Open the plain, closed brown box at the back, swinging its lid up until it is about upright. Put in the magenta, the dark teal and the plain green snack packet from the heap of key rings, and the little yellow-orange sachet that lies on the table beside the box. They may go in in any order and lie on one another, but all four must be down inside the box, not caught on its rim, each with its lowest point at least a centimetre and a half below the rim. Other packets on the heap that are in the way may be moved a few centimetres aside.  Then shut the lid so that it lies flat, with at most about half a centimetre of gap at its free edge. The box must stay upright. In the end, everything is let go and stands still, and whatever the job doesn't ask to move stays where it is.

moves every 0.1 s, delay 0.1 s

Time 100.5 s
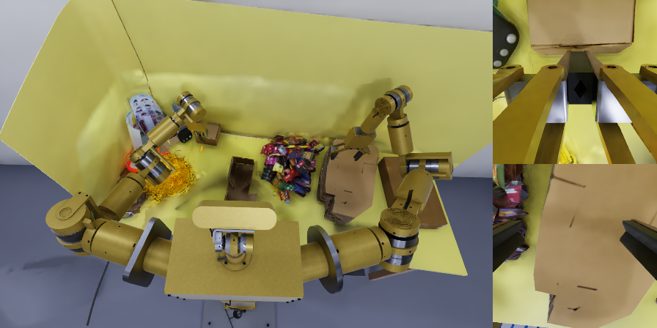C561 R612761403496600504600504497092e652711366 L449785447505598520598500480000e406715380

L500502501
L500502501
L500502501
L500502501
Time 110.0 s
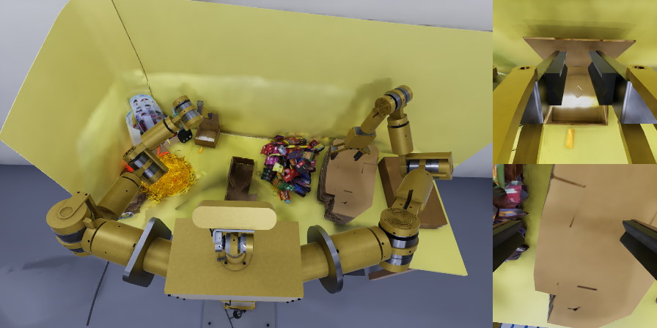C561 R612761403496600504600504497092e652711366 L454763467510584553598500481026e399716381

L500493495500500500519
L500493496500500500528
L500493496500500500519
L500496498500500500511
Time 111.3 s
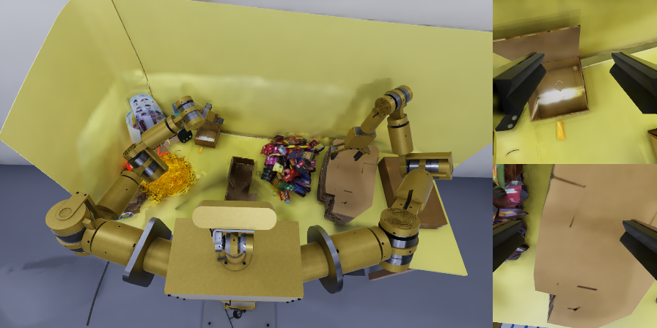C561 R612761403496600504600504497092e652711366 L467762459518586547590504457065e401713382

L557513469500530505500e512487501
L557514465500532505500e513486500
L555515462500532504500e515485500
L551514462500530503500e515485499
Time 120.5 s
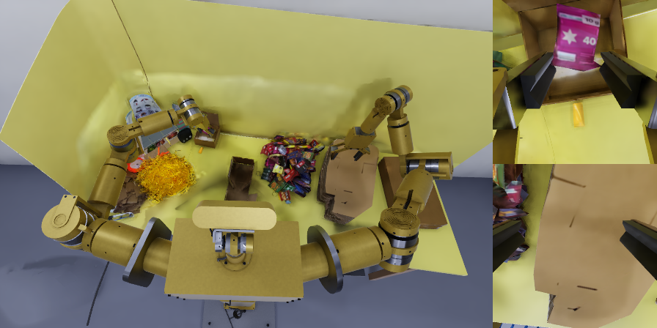C561 R612761403496600504600504497092e652711366 L452786457507595530593504463046e394694386

L499513499
L500513499
L500514499
L500514499
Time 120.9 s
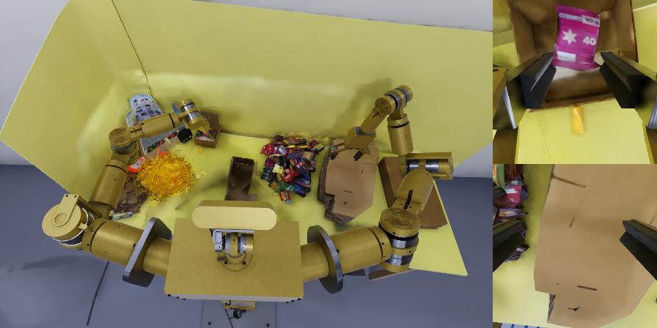C561 R612761403496600504600504497092e652711366 L452791458507595530593504463046e394697386

L500508499
L500502499
L500500499500501500514
L500501500500501500511
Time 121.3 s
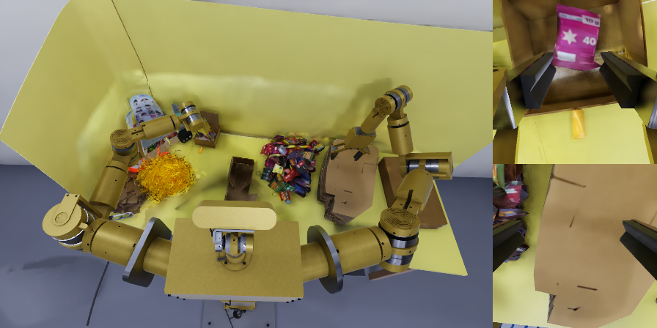C561 R612761403496600504600504497092e652711366 L452794457507595530593504463047e394698386

L500500500500500500508
L500500500
hold
hold
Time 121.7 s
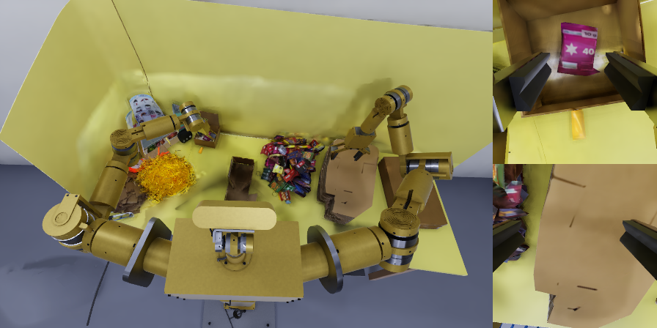C561 R612761403496600504600504497092e652711366 L452794457507595530593504463055e394698386

L500494499
L500489499
L500486501500500500505
L500485501500500500505
L500485500501500500506
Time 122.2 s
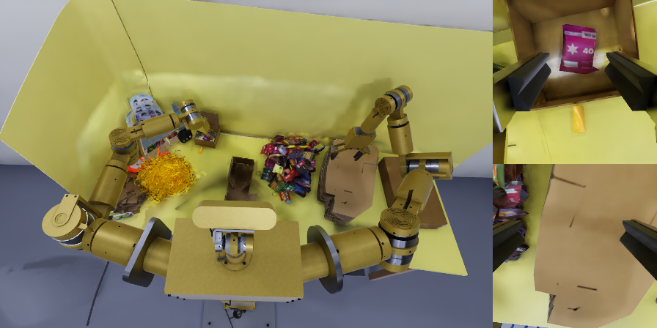C561 R612761403496600504600504497092e652711366 L452790457507595530593505462057e394696386

L500485500
L499486500500500500505
L500486500
L500486501500500500505
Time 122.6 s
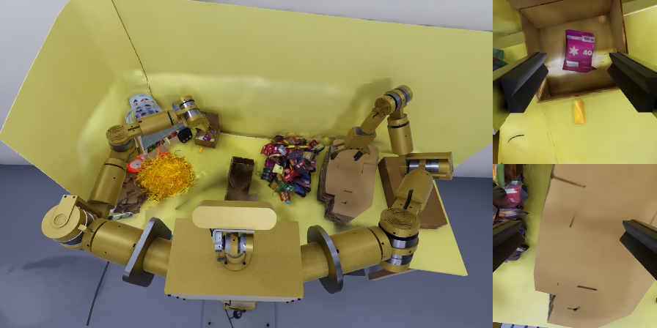C561 R612761403496600504600504497092e652711366 L452784457507595530593506463061e393693386

L500485501
L501491500
L501497501
hold
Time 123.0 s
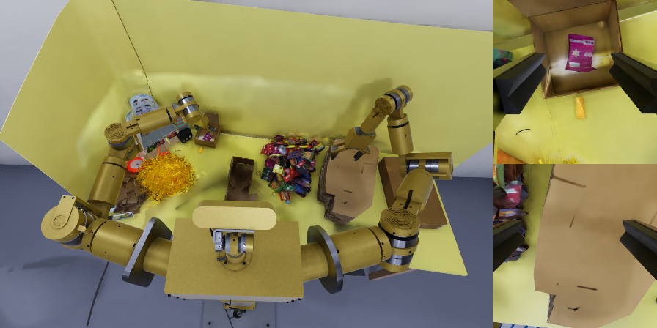C561 R612761403496600504600504497092e652711366 L452780457506595530593506463064e393691386

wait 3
L509500496500503499500e502500500
L535500486500512499500e514501499
L566500472499523499500e532502496
L592500456499531499500e546502492
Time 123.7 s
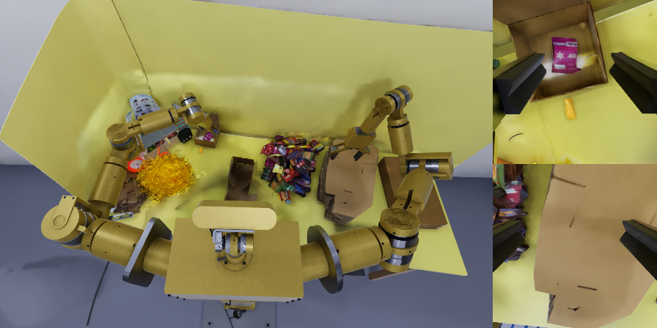C561 R612761403496600504600504497092e652711366 L461780453511595529587505451064e397691386

L605500441500535498500e553502488
L608499428500537497500e554503484
L601498422500536497500e553503480
L587497423500533497500e547502479
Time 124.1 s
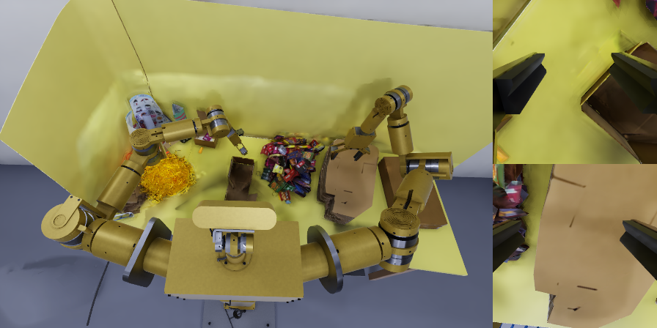C561 R612761403496600504600504497092e652711366 L503779427527595518549503413064e416692380

L565497435500525497500e535502482
L539498459500514498500e520501489
L515500483500506499500e508501495
L503500496
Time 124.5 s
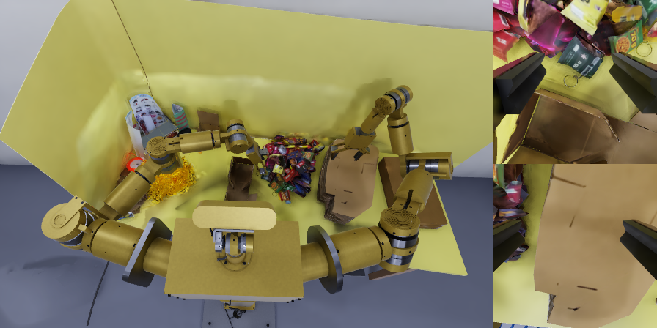C561 R612761403496600504600504497092e652711366 L526778403534593509520502402064e430692373

hold
hold
hold
L499505500500500500505
L497511500500499500505
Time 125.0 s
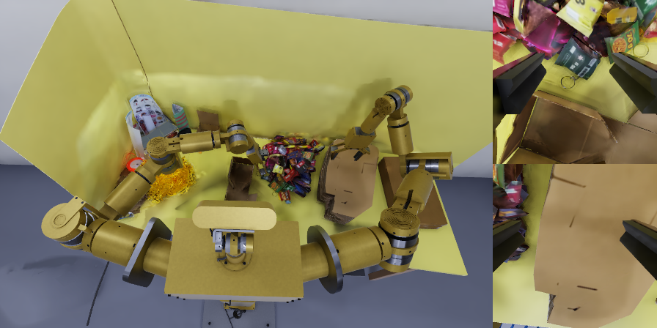C561 R612761403496600504600504497092e652711366 L527778403535593508519501402065e430693373

L496513500500499500506
L496514499
L496514499500499500506
L496513499500499500505
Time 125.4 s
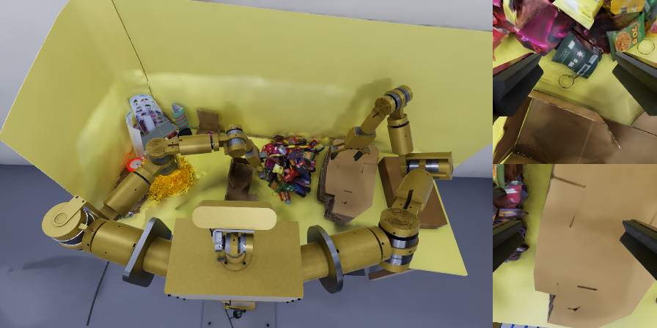C561 R612761403496600504600504497092e652711366 L526783402535593508520501402070e428695374

L496513499500500501507
L496513499500499501505e498501501
L497513499500499500506e496501502
L496513501500500500505
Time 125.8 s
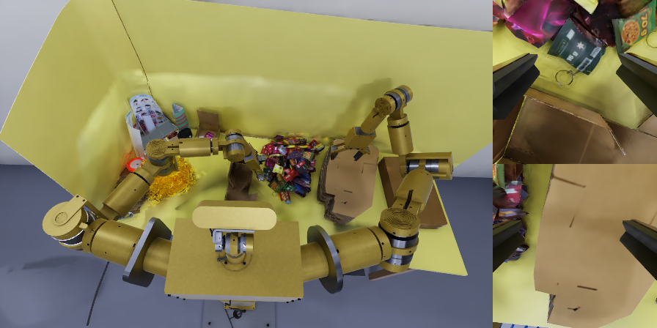C561 R612761403496600504600504497092e652711366 L525789402535593509521502402076e427698375

L498513500500500500505
L499513500
L501513500
L504513500
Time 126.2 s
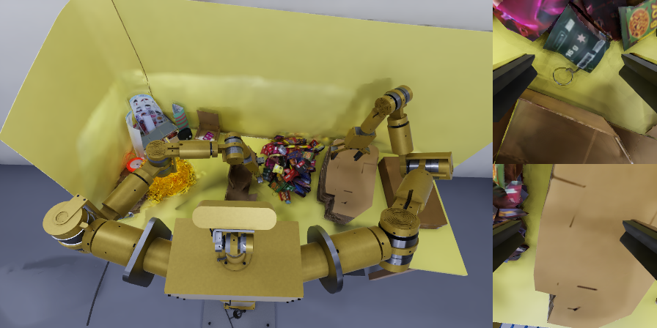C561 R612761403496600504600504497092e652711366 L524794402535593509521502402080e427700375

L505513500
L506512500
L507509501
L507505500
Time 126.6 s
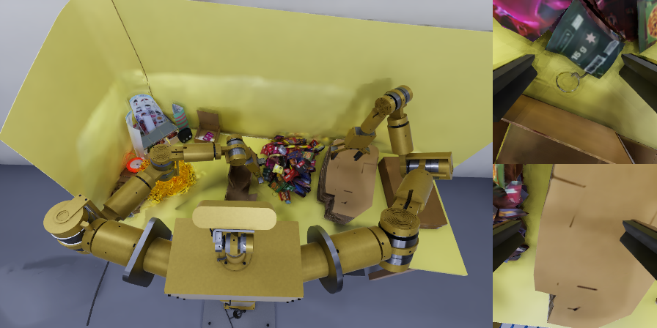C561 R612761403496600504600504497092e652711366 L526799404535593510522502402080e429703372

L508503500
L508502501
L505501499
L502501498
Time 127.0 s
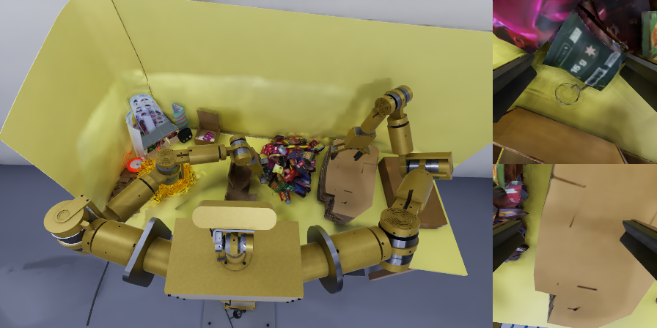C561 R612761403496600504600504497092e652711366 L528800405535593510522502402081e434704369

L500500499500499500494
L500500500500499500494
L500500500500500500494e501494501
L500499499500500500504e501493501
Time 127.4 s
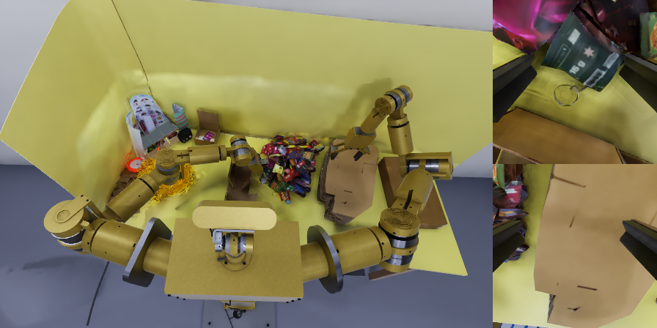C561 R612761403496600504600504497092e652711366 L529800405534593510522502402080e434703369

L499498502
hold
L501499500499500500504
hold
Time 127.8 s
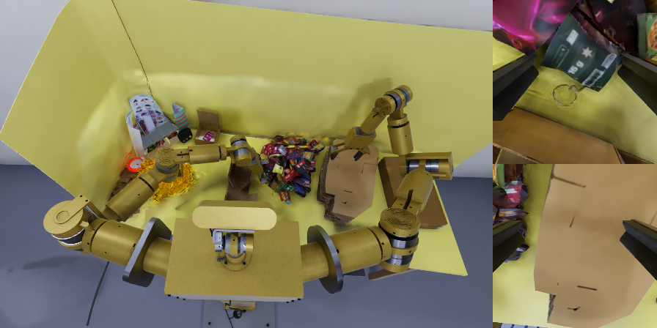C561 R612761403496600504600504497092e652711366 L529800404534593510522502402077e434702369

L501498500500499500504
L500498500
L500498500500500500504
L500498500
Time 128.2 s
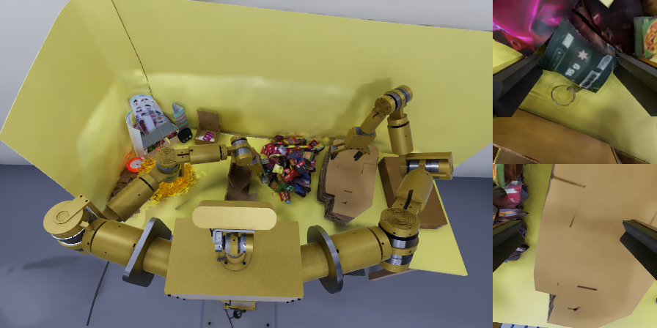C561 R612761403496600504600504497092e652711366 L529799404534593509522502403071e435701369

L499496500500501500504
L498495500
L497491501
L497487501e494486506
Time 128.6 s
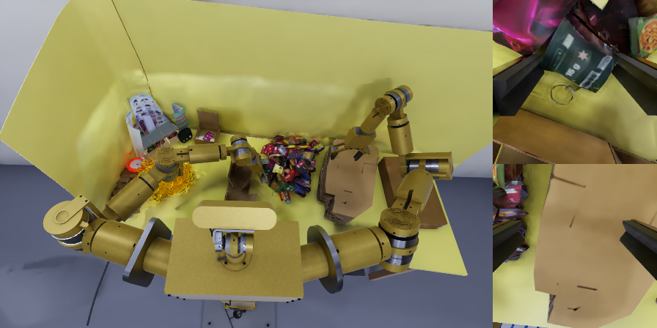C561 R612761403496600504600504497092e652711366 L529798403534593509521502402068e434700370

L497485501500500500504e496484505
L497485504
L499485503
L500485502
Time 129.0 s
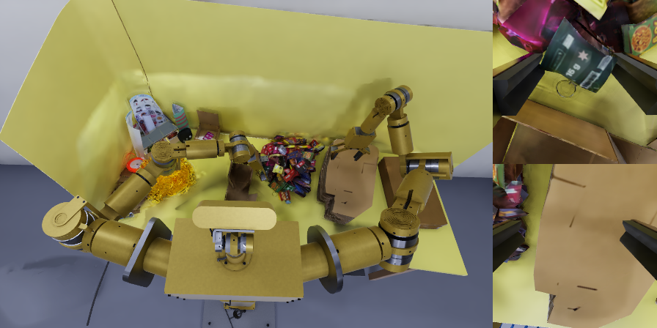C561 R612761403496600504600504497092e652711366 L528792404534593510522502402067e432695372

L501485502
L501485502
L501485501
L500485501
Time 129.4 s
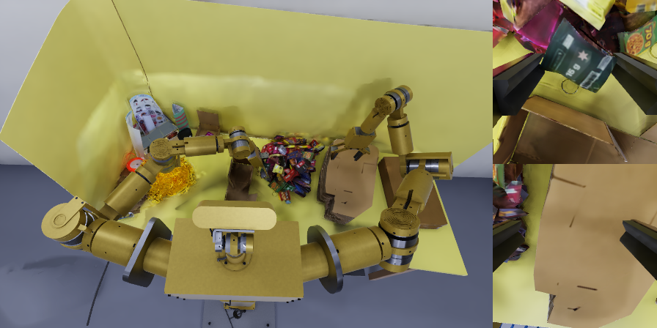C561 R612761403496600504600504497092e652711366 L527786405534593510522502402067e432692372

L500485501
L501485501
L501485502
L500486502
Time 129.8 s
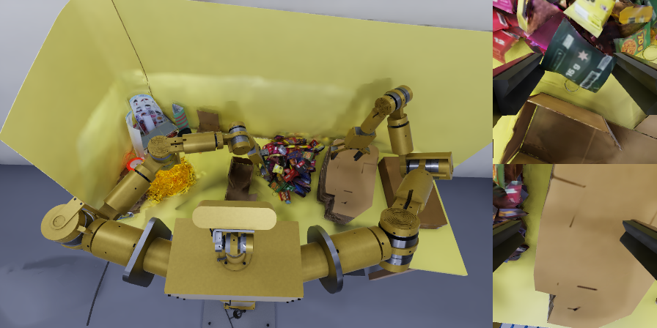C561 R612761403496600504600504497092e652711366 L527780405534593510522502403067e432689372

L501491501
L501497500
hold
hold
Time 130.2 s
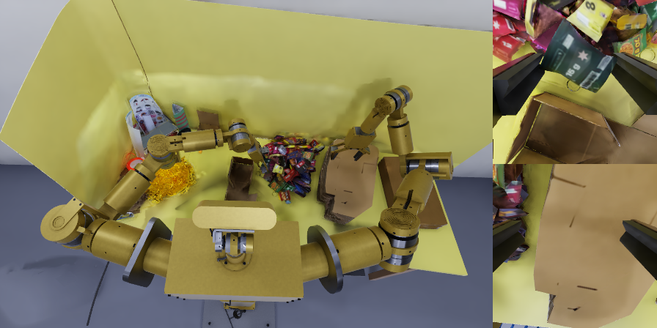C561 R612761403496600504600504497092e652711366 L527777406534593510522502403067e431687373

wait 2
L491500510500498500500e495500503
L467501536501492502500e482499511
L436503565502485504500e467499518
L408503583503479505500e452498523
L387504587503476506500e442498523
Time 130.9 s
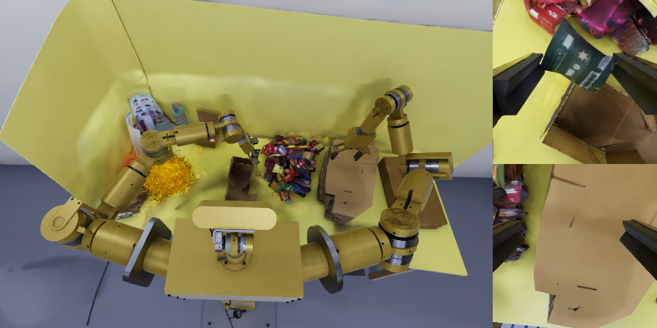C561 R612761403496600504600504497092e652711366 L510778423529594516536505407067e422687377

L378504579503476507500e440499519
L382503563502478506500e443500514
L402502544501482504500e452500508
L438501524501489503500e470500504
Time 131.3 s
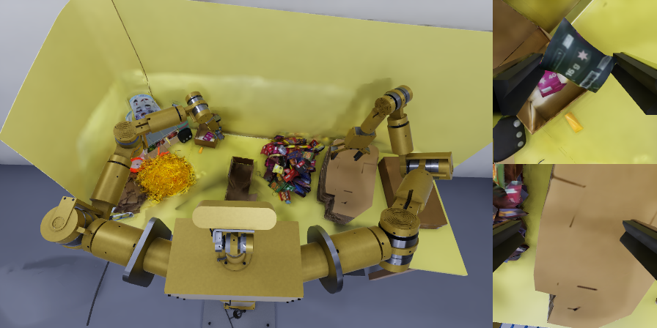C561 R612761403496600504600504497092e652711366 L463780455513595527564513424067e401686385

L475501509500496501500e488500501
L495501502
hold
hold
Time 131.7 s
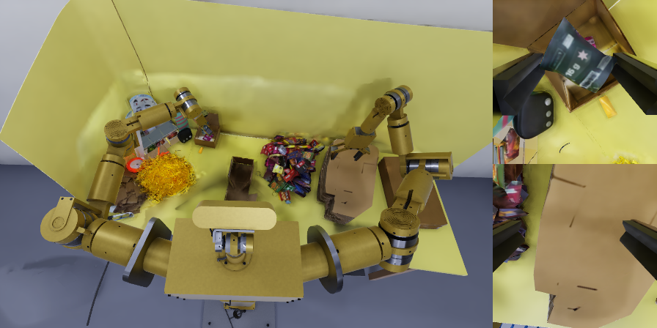C561 R612761403496600504600504497092e652711366 L451780460509595528568515429067e394686386

hold
L501505500
L501511501
L501513501500499500500
L501514500
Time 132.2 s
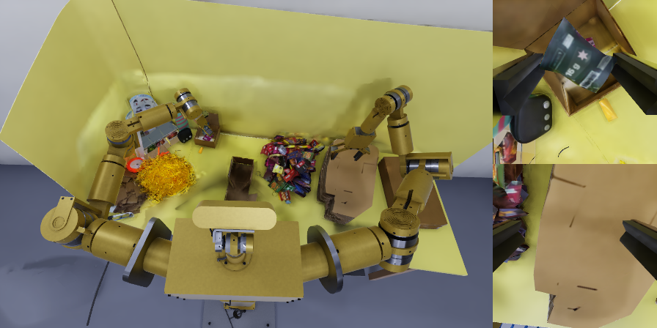C561 R612761403496600504600504497092e652711366 L452782460510595528569514429067e395688386

L501514500
L500514500
L500514499
L500514499
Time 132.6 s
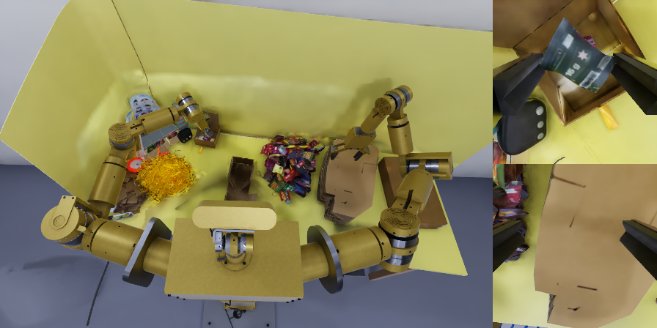C561 R612761403496600504600504497092e652711366 L452788460509595529569514429067e396691386

L500514500
L500514500
L500509499
L500503499
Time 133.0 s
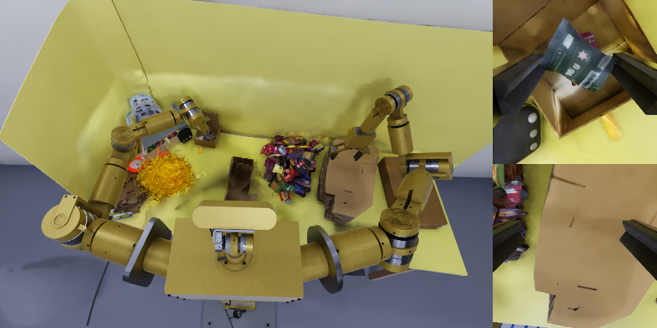C561 R612761403496600504600504497092e652711366 L452793460509595528569514429067e396694386

L500500500500500500514
L500500499500500500508
L500500499500500500505
hold
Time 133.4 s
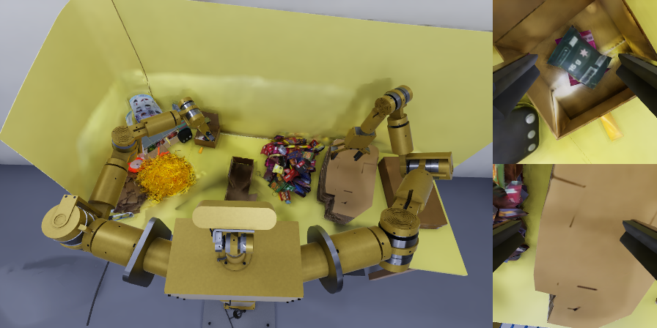C561 R612761403496600504600504497092e652711366 L453794460509595528569514429075e397694386

hold
hold
L500495500
L500489500
L500486500
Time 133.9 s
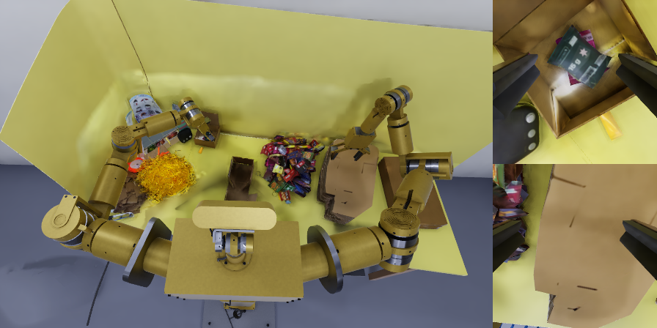C561 R612761403496600504600504497092e652711366 L453793460509595528569515429075e397693386

L500486500
L500486500
L500486500
L500486500500500500494
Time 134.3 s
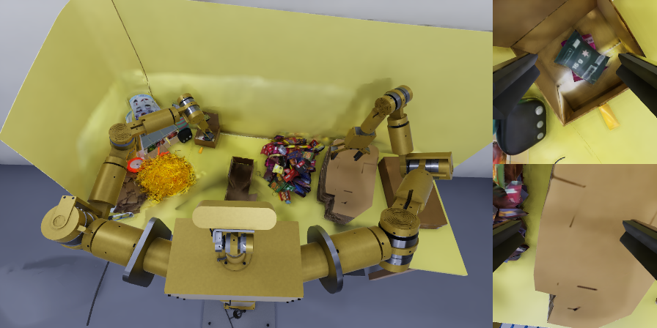C561 R612761403496600504600504497092e652711366 L452787460509595529569515429075e396690386

L499486500500500500494
L499486499501500500489
L498486498501500500489
L499491499500500500489
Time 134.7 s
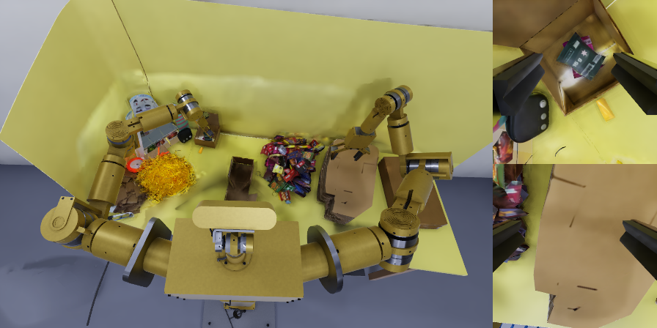C561 R612761403496600504600504497092e652711366 L452782459509595529569515429065e395687386

L500497501500500500494
hold
hold
hold
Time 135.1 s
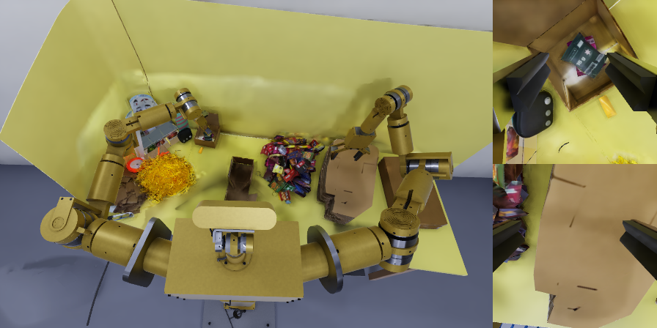C561 R612761403496600504600504497092e652711366 L451780459508595529569515429057e394686386

L499500499e500500500
L498500498499503502500e501501500
L496500497499507503500e502502500
L495501495499510504500e499502500
L492502493498513505500e500503500
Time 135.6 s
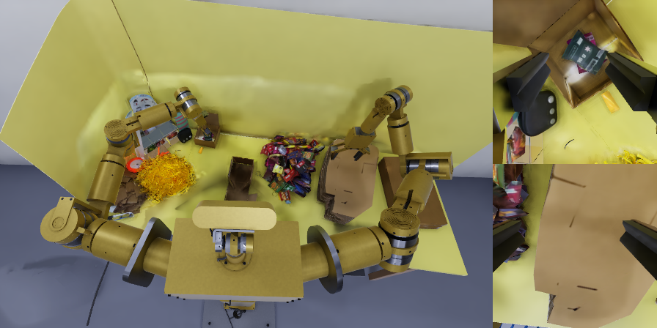C561 R612761403496600504600504497092e652711366 L451780458508596527563517424057e394686386

L491501491497515505500e500503500
L490502490496516506500e501504500
L490502489496518506500e502505500
L491502486495519505500e500505500
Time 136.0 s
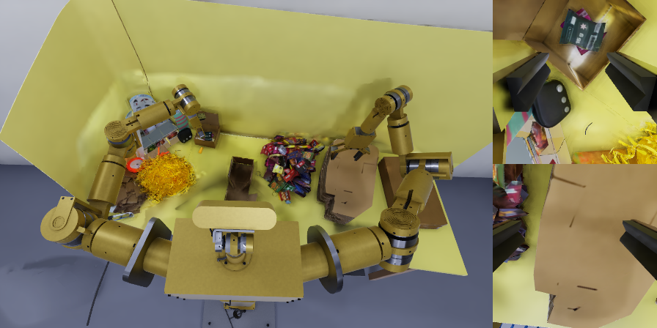C561 R612761403496600504600504497092e652711366 L446780455505598521540518410057e394688386

L490503485494520505500e500505500
L490503485495520505500e501505500
L490502484495520504500e499505500
L490502484494519503500e500504500
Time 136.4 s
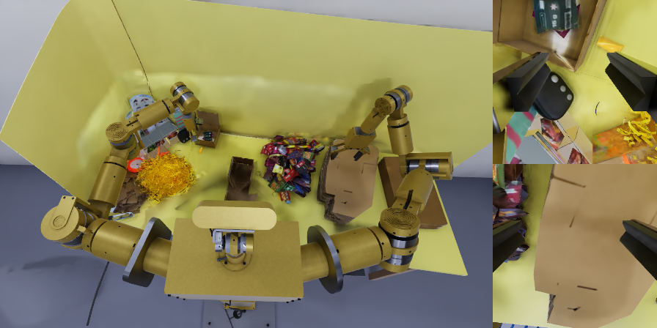C561 R612761403496600504600504497092e652711366 L441781448502599512508512401057e395690386

L492503485494517502500e502504500
L492502486494516502500e501504500
L493502487495514501500e501504500
L496502489496511500500e498503500
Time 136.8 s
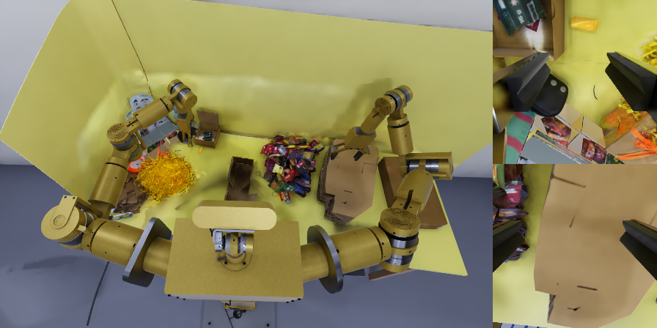C561 R612761403496600504600504497092e652711366 L437782442500600504480504402057e395691386

L496501492497508500500e499502500
L498500495499505500500e500502500
L500500498e500501500
hold
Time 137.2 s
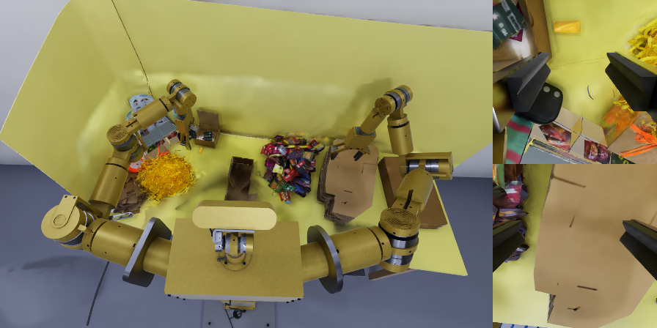C561 R612761403496600504600504497092e652711366 L436782439500600500469500405057e394692386

hold
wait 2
R497500501e499499501
R488501503502497500500e496498502
R476501504503493501500e493497504
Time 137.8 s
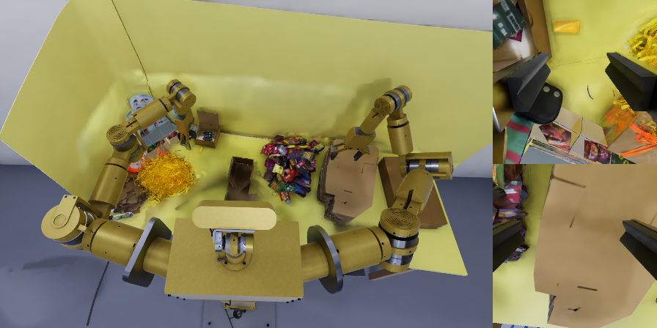C561 R612761403496600505600504498092e651710366 L436782439500600500469500405057e394692386

R464501504504490501500e489494507
R454501503505488501500e487491509
R447501499506485502500e485488510
R442501493506483502500e483486510
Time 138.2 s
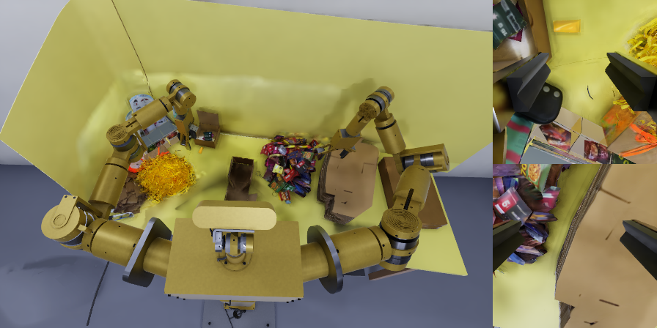C561 R595762405493599511599505514092e647707369 L436782439500600500469500405057e394692386

R441502486505483501500e481483511
R443504479505482501500e481480511
R449505473504482500500e482477510
R457508468503483499500e482475509
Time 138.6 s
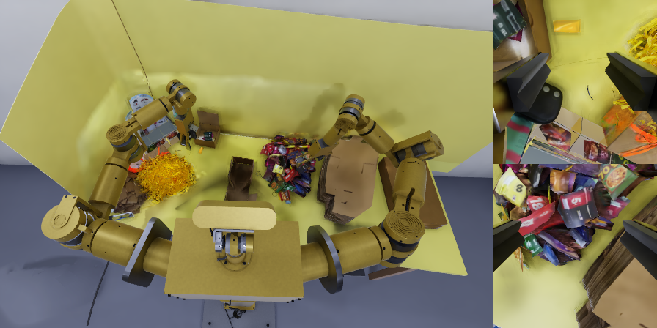C561 R570765399488598515592505539092e640700373 L436782439500600500469500405057e394692386

R466510465502484498500e483475508
R477512464501486497500e485475506
R485512467501488497500e488475504
R494512471500490497500e490478503
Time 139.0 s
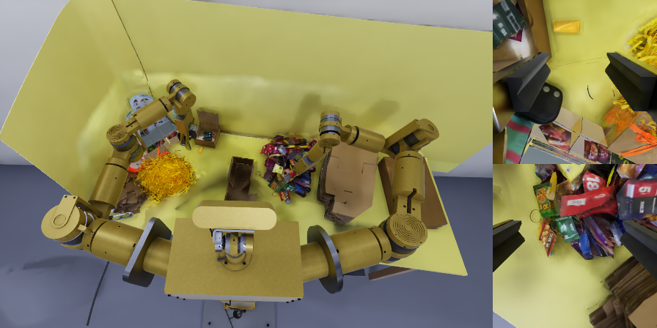C561 R556770384487598514582503558092e633690376 L436782439500600500469500405057e394692386

R499511477500492497500e493481501
R502508484500495497500e494486501
R502504491500497498500e496491500
R500501497e499496500
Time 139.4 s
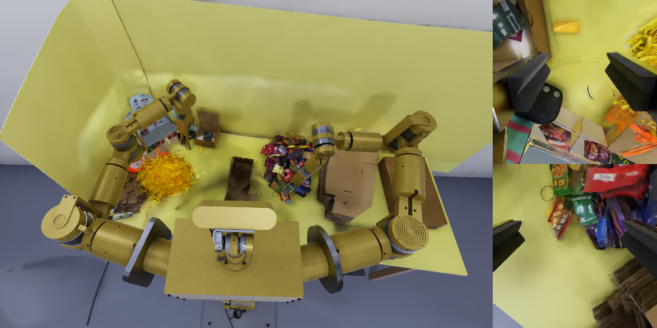C561 R555774375489599512575500566092e630683377 L436782439500600500469500405057e394692386

hold
hold
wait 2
R497505500500501500495
R493510501500503500495
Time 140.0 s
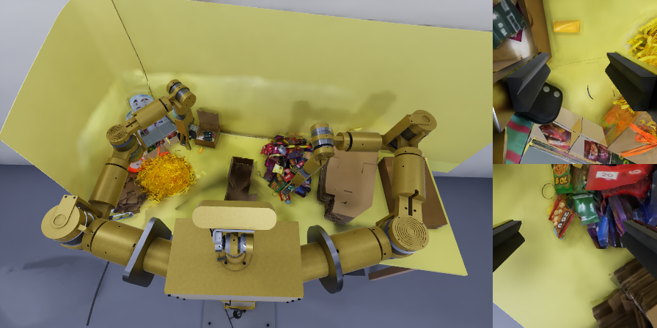C561 R555774375489599512575500566091e629683377 L436782439500600500469500405057e394692386

R492511500499503500493
R492511499499502500494
R493511500500502500493
R493511500500502500493
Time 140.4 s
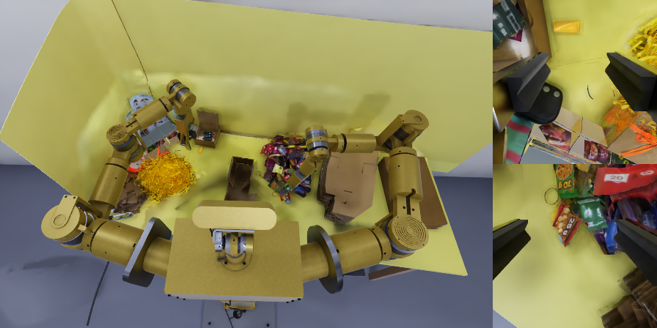C561 R552778375490599512578500563082e626685378 L436782439500600500469500405057e394692386

R493512500500502500493
R494513500500502500495e493501501
R496513500e496500501
R499513501
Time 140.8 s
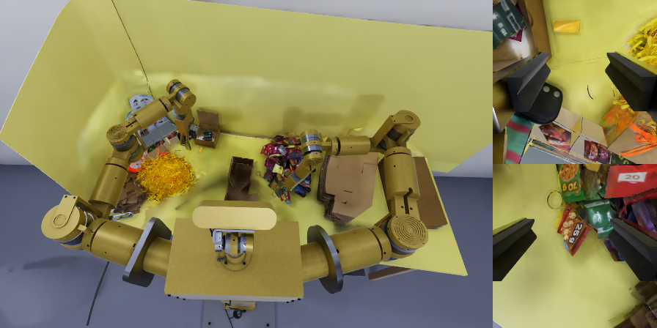C561 R549784375490599513580500561073e623687379 L436782439500600500469500405057e394692386

R500512501
R500511501
R499509500
R499507500
